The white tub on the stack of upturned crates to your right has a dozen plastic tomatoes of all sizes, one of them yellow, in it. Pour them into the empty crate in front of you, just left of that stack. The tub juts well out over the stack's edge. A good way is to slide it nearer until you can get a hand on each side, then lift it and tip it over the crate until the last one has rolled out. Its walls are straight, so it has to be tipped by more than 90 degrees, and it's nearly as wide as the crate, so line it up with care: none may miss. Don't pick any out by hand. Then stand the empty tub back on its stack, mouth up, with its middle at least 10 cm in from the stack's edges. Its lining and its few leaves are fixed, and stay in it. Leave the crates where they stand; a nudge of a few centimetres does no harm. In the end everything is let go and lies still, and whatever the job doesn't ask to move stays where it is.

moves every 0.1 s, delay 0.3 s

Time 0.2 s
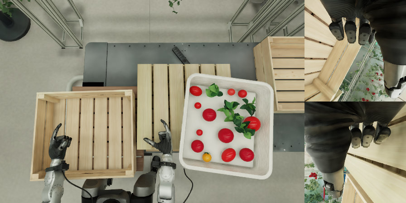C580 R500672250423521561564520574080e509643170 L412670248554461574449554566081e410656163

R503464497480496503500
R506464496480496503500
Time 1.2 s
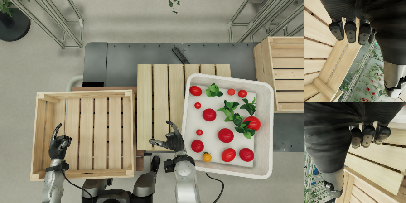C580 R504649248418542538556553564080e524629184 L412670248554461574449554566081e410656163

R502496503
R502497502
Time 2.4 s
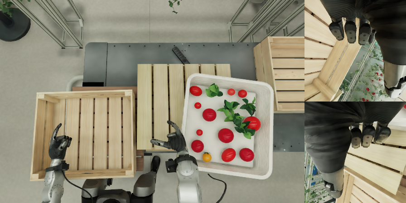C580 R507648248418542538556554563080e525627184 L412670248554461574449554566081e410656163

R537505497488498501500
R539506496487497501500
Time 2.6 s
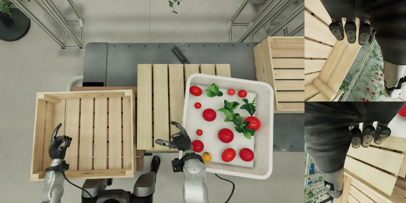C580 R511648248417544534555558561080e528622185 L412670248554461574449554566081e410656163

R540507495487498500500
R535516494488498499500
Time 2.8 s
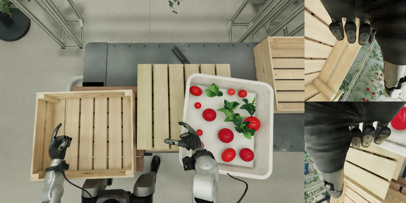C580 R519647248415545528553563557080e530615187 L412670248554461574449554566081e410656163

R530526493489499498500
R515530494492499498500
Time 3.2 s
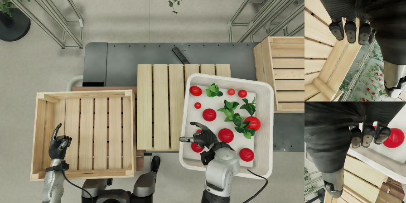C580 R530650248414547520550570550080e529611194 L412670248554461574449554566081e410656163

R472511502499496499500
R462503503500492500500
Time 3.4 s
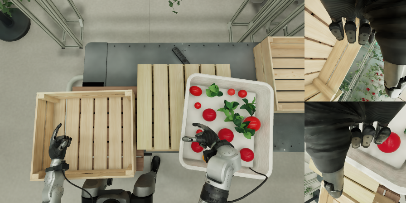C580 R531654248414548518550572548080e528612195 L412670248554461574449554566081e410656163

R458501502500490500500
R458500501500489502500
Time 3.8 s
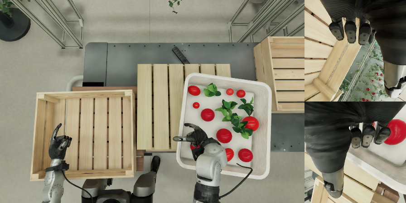C580 R523659248415551513550571550080e528615194 L412670248554461574449554566081e410656163

R456500500500486501500
R456499500500486501500
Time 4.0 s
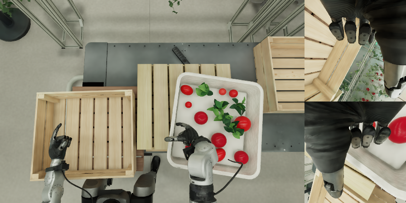C580 R516659248414550508546571553080e527616195 L412670248554461574449554566081e410656163

R456499500500486500500
R457500500500486500500
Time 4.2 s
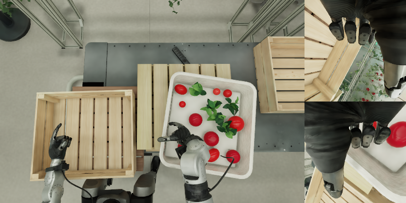C580 R509659248414550501542571556080e526617196 L412670248554461574449554566081e410656163

R457501499500486500500 L502499501499501501500
R457501499500485500500 L503499501
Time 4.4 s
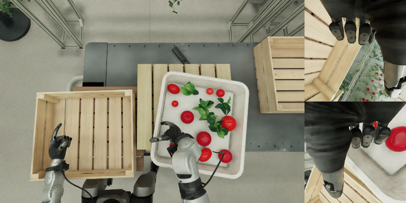C580 R502659248414550495538571559080e525618197 L412670248554461574449554566081e410656163

R458500500500486500500 L504498502499502502500
R459500500500486500500 L510495505497504506500
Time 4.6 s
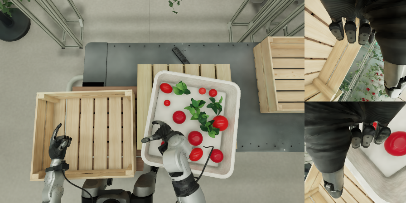C580 R492659248414550486531571563080e522620201 L412670248554461574449555566081e410656163

R458501500500487500500 L516493508494506510500
R467501499500489499500 L516492508495506509500
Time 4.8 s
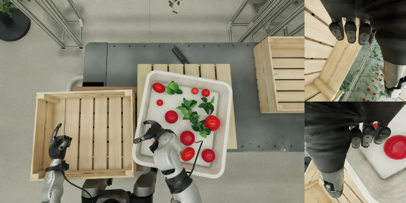C580 R486658248415549481527572565080e520620203 L412670248554462575448555566081e410656163

R474500499500492499500 L521492509493507511500
R479498500500494499500 L525490511491509514500
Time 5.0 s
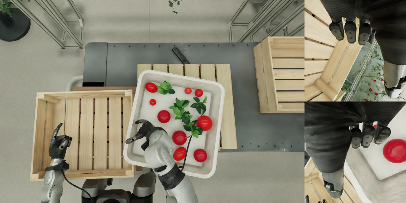C580 R479658248417549474521572566080e517621206 L414670249557466575448555565081e409656164

R488491500500497500500 L529488513490511516500
R500484500 L530489512489511517500
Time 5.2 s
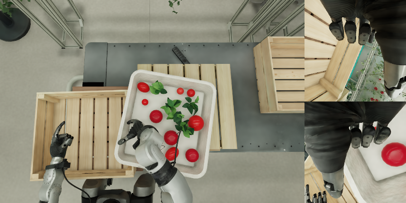C580 R474658248419549469517572568080e514621209 L417669250562472573448555565081e408656165

R516478500501502499500 L529491511489510516500
R525475500501504499500 L527492509489510516500
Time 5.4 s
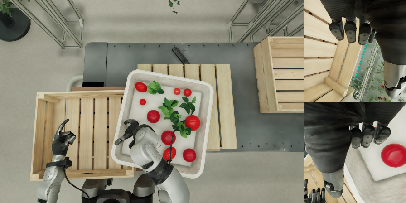C580 R471658247420549466516572568080e513621210 L422667253568481571447554566081e406656168

R520481500501503500500 L518496506491507512500
R522488499501505498500 L517497504492507511500
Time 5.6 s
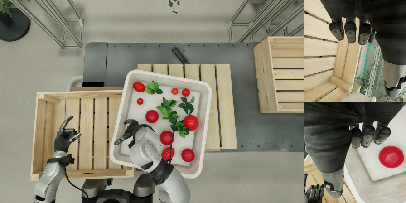C580 R473655248420550467517572568080e515619210 L429664256575495566446552566081e405656175

R528493498501507497500 L517496505492506511500
R534494498501509495500 L519494507493507510500
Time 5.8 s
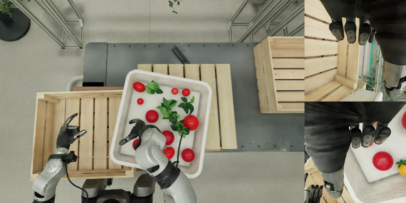C580 R478652248420551470520571567080e517617209 L432662257578503562446552566081e405656179

R534495499502509495492e515487485 L518497504492507510495
R535497499502509495492e514487485 L517499503492507511495
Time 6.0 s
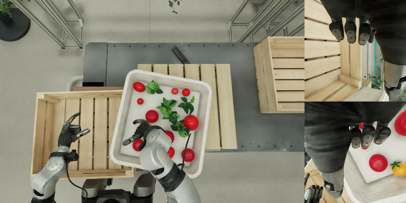C580 R482650247419552472523571567080e519615207 L434662258580511559445551566081e406655183

R537499498502510495500 L517500502492506511500
R524501499501507497500 L512501501494504508500
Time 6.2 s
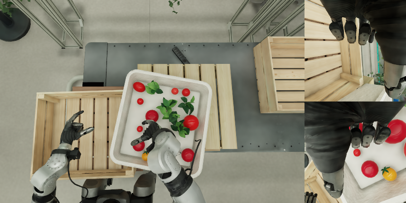C580 R489649247420556478530570565078e522613205 L438660260582518555445550566081e407654189

R525499501502507496495 L511501500494504508500
R531498502502508495495 L514499501494506509500
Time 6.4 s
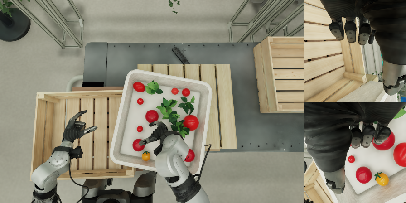C580 R496649246421558483536568564073e525610202 L441660260583525551444550566078e409653193

R541499500502511493500 L518498502493507510500
R528499501502508495500 L511500501495504508500
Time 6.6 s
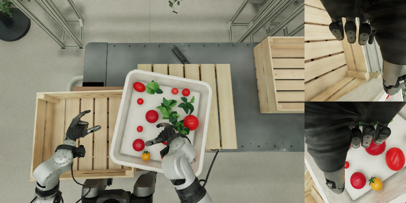C580 R500649246421560486541567562072e526609199 L444660260583531547444550566078e411651196

R529499501502508495500 L511501500495504508492
R534499502502509494500 L513499501494505510492
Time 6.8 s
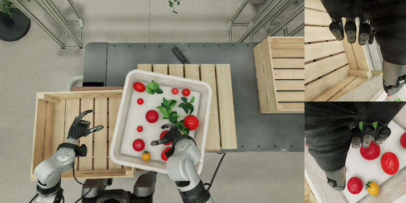C580 R506649246423563491546566560069e527608198 L447660261582537543444549566078e413650199

R544499500502511493500 L518498502493507511500e510480523
R530499501502508495500 L512500500494505507500
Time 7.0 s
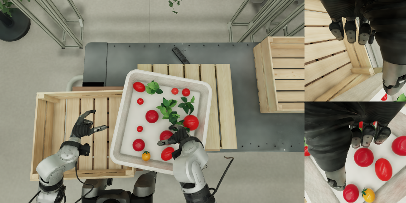C580 R511649245424565495550564558069e528607196 L449660261582542539443549566075e416648202

R531500500502508495493 L513501499494505507500
R535502500502509494493 L515498501494506509500
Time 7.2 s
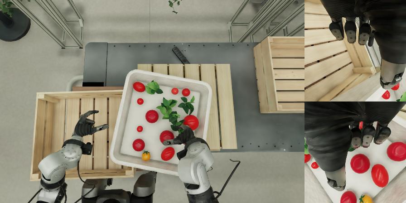C580 R517649245426567499556562555069e529606195 L451660261580548536442548566070e417646205

R544503499502511492500 L520497501493507510500
R531501500502508494500 L513499500495505507500
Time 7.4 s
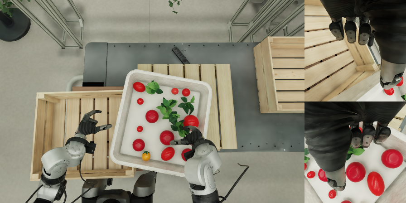C580 R522649245428569503560560553067e530606194 L453660261579553531442548566070e418643208

R528503499501507494500 L511500500495504506492
R527505499501507494500 L510498502496504506492
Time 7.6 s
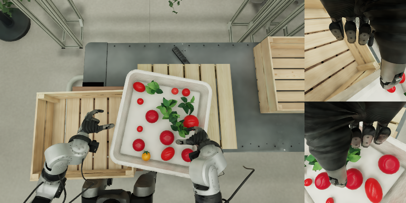C580 R527650245430571508564558550063e530606193 L456660262577558526442547567070e419640211

R529506498500507494500 L510497503497504506500
R524507498500506495500 L509497502497503505500
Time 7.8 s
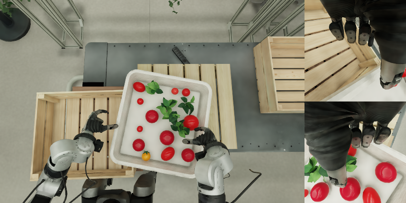C580 R532650246432573512568556547063e530606193 L459660261575562521442547567068e421637213

R520506498500505496500 L507496502498502504500e501482510
R515504499500504497500 L505496503499502503500e499483509
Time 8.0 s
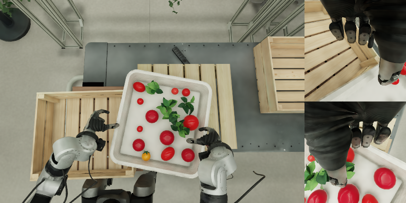C580 R538651246436575516572553545063e530606193 L461661261573566516442547567063e423634215

R513503499500503497500 L505497501498502502500
R511503499500502497500 L505496501
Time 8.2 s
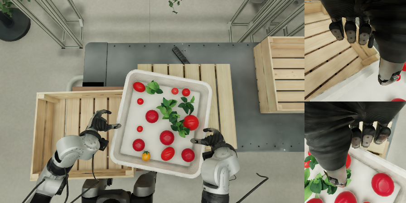C580 R541652246437576518574552542063e530606193 L463660261571569515442546567063e424631216

R511503499500502497500 L505495503499501501500
R511503499500503497500 L506494503500501501500e502485506
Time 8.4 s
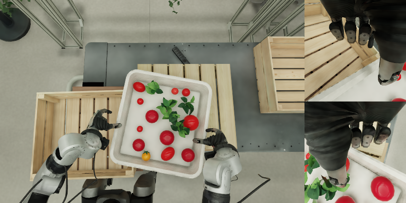C580 R542653245438576519575551541063e530607193 L463661261570570513442546567063e424629217

R511503499499503497500 L505494504500501502500
R509502500500502497500 L504495502
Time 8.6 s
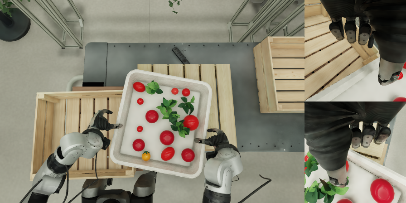C580 R544653245439577520576550540063e530607193 L464661261569571511442546567063e424628218

R506502499 L500495503
R504501499 L501494502
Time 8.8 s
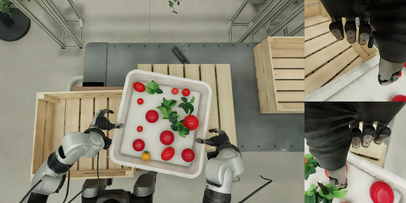C580 R545654245440577521577550539063e529607193 L465661261569572510442546568063e425626219

R503501499 L501493503
R502501499 L501493504
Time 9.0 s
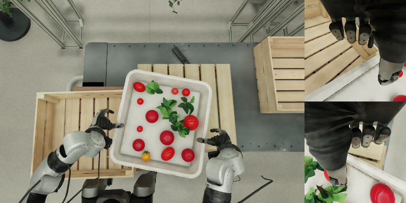C580 R546654245441578522578549538063e529607194 L465661261568573510441546567063e425625219

R502500499 L501494503
R502500499 L500497502
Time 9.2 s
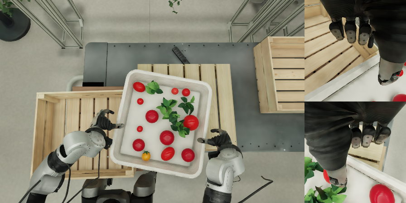C580 R546654245441578522579549538063e529607194 L465661261568573509442546567063e425625219

L500498501
hold
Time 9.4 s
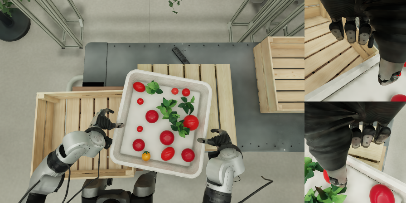C580 R546654245441578522579549538063e529607194 L465660262568573510442545568063e425624219

hold
hold
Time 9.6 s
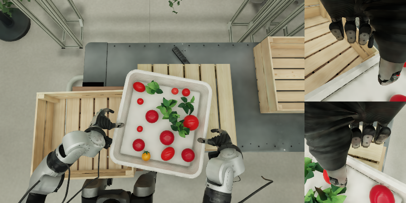C580 R547654245442578522579548538063e529607194 L465660262568572510442545567063e425624219

hold
R500506500 L502504503500501501500
